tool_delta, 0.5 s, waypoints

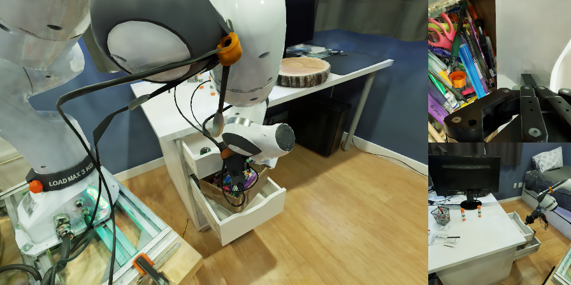R 21 532 641, -37 67 64, -31 -74 60, 0. Camera 438, -5 58 81, 100 9 0

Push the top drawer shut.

R486578600479496500500
